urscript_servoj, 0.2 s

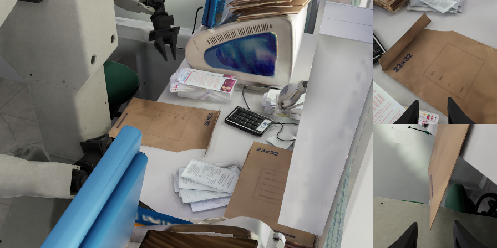R joints 7 -54 65 102 -78 -11 41, 126 -34 10, 2 100 -10, 24 -10 -97, 33. L joints -58 28 23 -136 7 14 50, 239 247 176, 48 -66 -57, -82 -58 -2, 27. Camera 705 -997 989, -24 73 -64, 95 31 0
servoj([0.1204, -0.9462, 1.1366, 1.7758, -1.3675, -0.1872, 0.7124]) # right
rq_move(160) # right
servoj([-1.0168, 0.4832, 0.3957, -2.3665, 0.1171, 0.2439, 0.8681]) # left
rq_move(179) # left

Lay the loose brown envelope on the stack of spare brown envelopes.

servoj([0.1200, -0.9053, 1.1399, 1.7735, -1.3684, -0.1829, 0.6774]) # right
rq_move(159) # right
rq_move(178) # left
